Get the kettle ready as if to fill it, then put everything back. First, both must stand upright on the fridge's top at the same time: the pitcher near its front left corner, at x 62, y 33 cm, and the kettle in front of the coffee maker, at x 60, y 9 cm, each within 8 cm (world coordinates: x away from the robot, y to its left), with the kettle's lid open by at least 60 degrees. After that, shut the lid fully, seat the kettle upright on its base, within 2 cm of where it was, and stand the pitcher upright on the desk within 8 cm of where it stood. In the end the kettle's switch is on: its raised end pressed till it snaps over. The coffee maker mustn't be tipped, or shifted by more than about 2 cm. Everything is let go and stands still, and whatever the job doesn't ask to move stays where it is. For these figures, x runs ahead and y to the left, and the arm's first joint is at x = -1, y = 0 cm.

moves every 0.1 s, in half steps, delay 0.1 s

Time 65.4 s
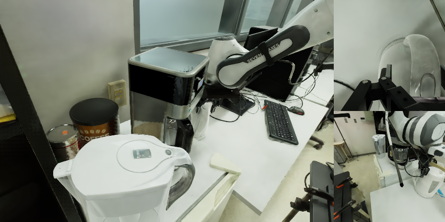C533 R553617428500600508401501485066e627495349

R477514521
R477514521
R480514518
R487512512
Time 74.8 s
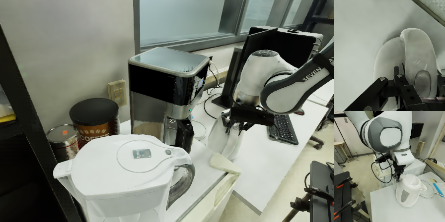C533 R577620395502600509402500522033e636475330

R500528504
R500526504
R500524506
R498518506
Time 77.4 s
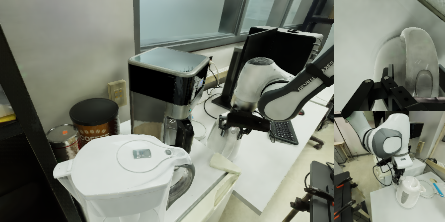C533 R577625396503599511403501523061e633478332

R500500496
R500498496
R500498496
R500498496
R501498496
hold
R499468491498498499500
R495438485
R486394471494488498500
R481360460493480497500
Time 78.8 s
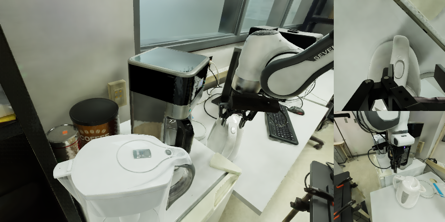C533 R569599386504600506400504504061e640469319

R485428490490450498500
R493456508490448503500
R504476523489446506500
R510486534490446509500
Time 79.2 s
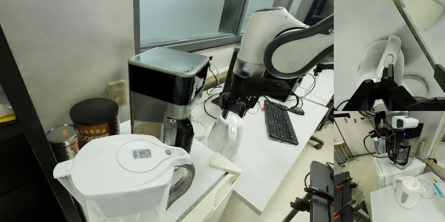C533 R566591385502600503402503481061e644466314

R513494542489446511500
R512498546491448512500
R510504551490448513500
R508510555490446515500
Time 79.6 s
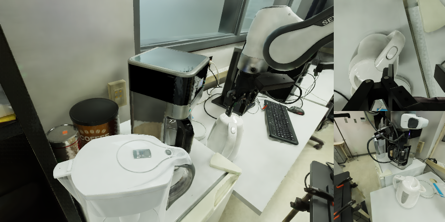C533 R570591389497600498411497455061e645466316

R509518559490446515500
R511522565488446514500
R512526567486448514500
R512526567484448513500
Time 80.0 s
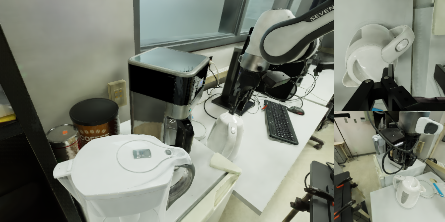C533 R573593396492599492426489433061e645468321

R512526567482448512500
R512528567481446514500
R510528566480450512500
R508526561483456510500
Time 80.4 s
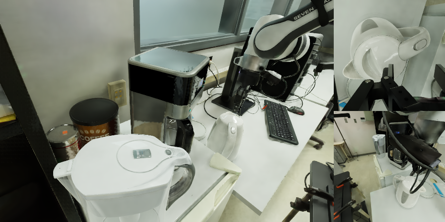C533 R578597405490598481450479416061e644473331

R502522555484462509500
R493514538488474508500
R493510534489478506500
R495508528490482504500
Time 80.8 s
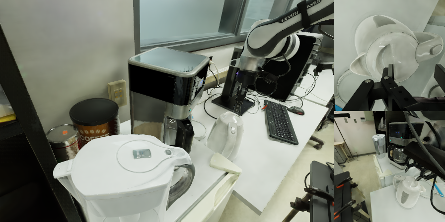C533 R580601411491596474464473411061e643478339

R497506529491482505500
R499506530492484503500
R501508529492484503500
R503508529492484503500
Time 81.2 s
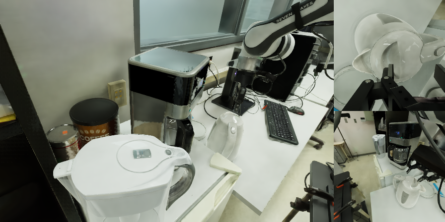C533 R580601413491595471471470409061e643480342

R505510530493484501500
R503506525495488502500
R501504520496492500500
R500502515
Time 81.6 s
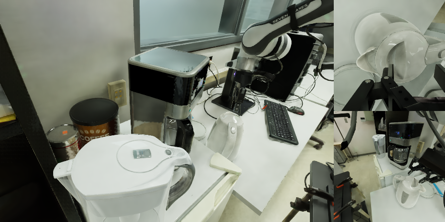C533 R581603415491594468477467409061e642483345

R501500513
R501500513
R502500512
R502500512
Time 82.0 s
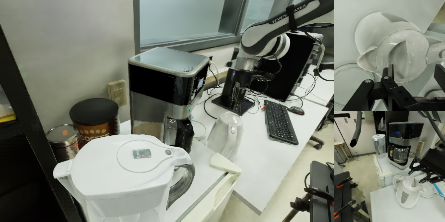C533 R581602415492594467478466409061e642484346

R501502509
R500502504
hold
hold
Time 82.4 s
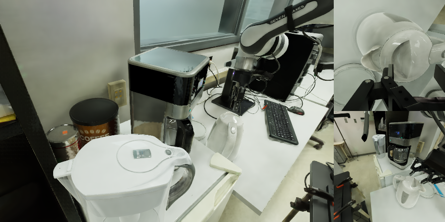C533 R581603417492594466478465409061e642485347

hold
hold
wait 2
R501498498500500500526
R501498498500500500526
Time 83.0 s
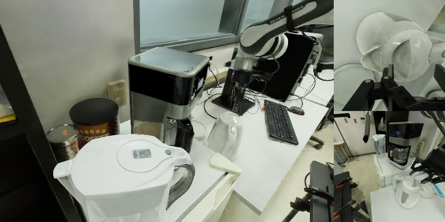C533 R581603417492594466479465409063e642485347

R501498498500500500522
R501498498500500500513
hold
hold
